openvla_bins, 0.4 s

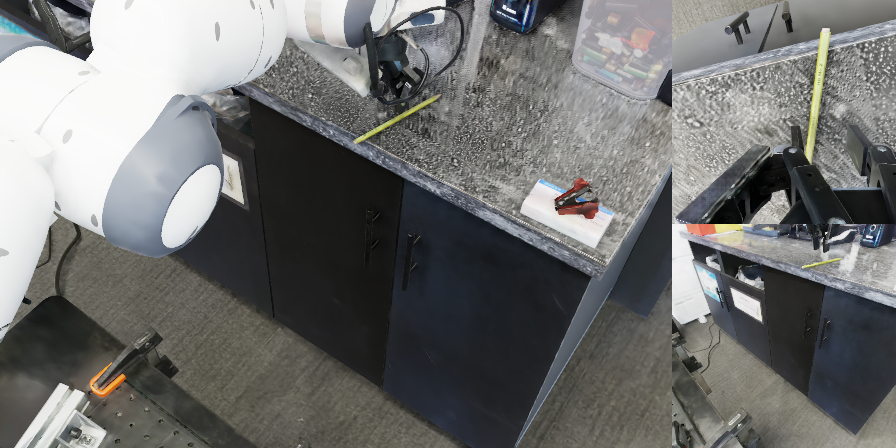R 82 -187 1131, 16 51 84, -65 -59 48, 35. Camera 822, 0 -62 -78

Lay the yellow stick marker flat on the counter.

133 130 136 129 131 130 107
